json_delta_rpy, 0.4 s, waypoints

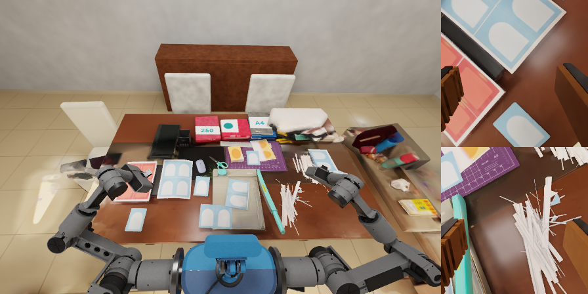R 389 -445 370, 55 -6 -83, -42 -88 -21, 48. L 387 374 334, 39 -18 -90, -72 -68 -17, 47. Camera -64 48 1156, 63 -3 -78, -2 -100 3

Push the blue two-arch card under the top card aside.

{"right": {"position": {"x": 71.5, "y": 78.6, "z": -50.0}, "rotation": {"roll": -7.8, "pitch": 2.2, "yaw": 11.4}, "grip": 0.44}, "left": {"position": {"x": 17.7, "y": -120.4, "z": -80.0}, "rotation": {"roll": -6.8, "pitch": 6.0, "yaw": -10.2}, "grip": 0.42}}
